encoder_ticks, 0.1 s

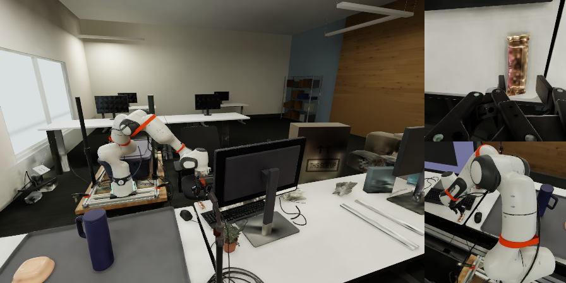R joints 29 34 32 -114 -28 140 -106, 292 529 61, 0 0 -100, 12 -99 0, 38. Camera 1455 274 813, -92 26 -28, 27 96 0
2383,2431,2415,751,1730,3645,845,38

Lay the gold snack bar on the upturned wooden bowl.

2381,2441,2416,755,1723,3648,854,38
